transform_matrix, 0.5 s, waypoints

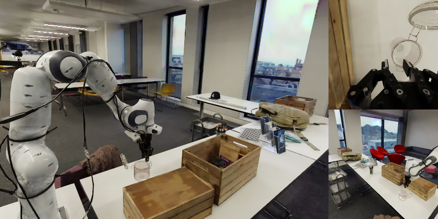R 511 101 155, -1 2 -100, 4 100 2, 39. Camera 22 -729 705, 57 78 -26, 81 -59 3
matrix: -0.999 0.039 -0.006 0.511 0.038 0.999 0.016 0.101 0.006 0.016 -1.000 0.155; gripper: 0.039

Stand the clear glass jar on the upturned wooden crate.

matrix: -0.998 0.063 -0.005 0.510 0.063 0.998 0.003 0.105 0.005 0.003 -1.000 0.074; gripper: 0.040
